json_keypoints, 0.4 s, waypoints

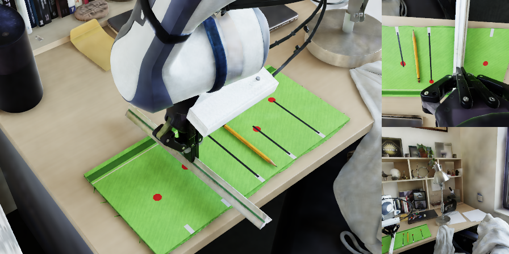R 418 285 50, -2 -1 -100, -78 62 1, 4. Camera -151 173 701, 69 13 -71, 18 -98 -1
{"arm": {"points": [420.7, 286.3, 170.3, 427.6, 277.1, 50.2, 408.6, 292.1, 50.4]}}

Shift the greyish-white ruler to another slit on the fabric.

{"arm": {"points": [409.5, 292.7, 158.4, 417.5, 286.1, 38.4, 402.1, 298.8, 38.3]}}
